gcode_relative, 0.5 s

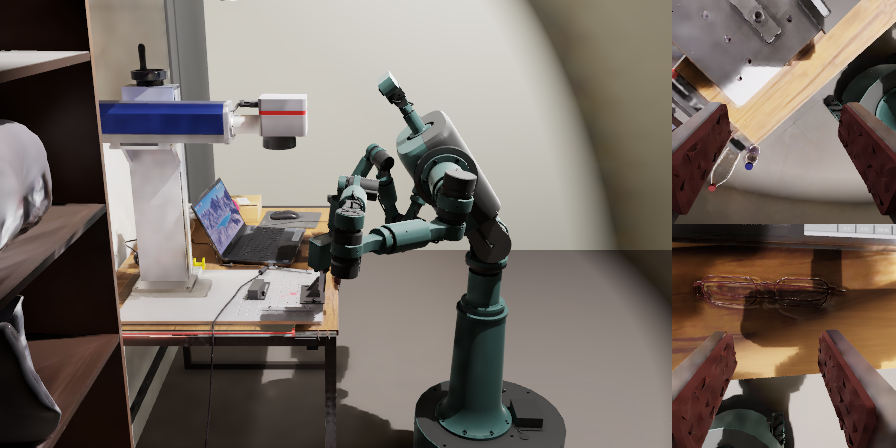R 536 -234 100, 49 0 -87, 0 -100 0, 36. L 513 290 114, 12 -9 -99, -65 -76 -1, 50. Base. Head 0 39. Camera 421 1865 855, 5 -94 -34, -100 -5 0

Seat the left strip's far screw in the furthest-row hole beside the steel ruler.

T1 G91 G1 X0.0 Y0.0 Z0.0 A0.0 B0.0 C0.0 S34.0
M100 (base) 19.6 15.3 -1.5
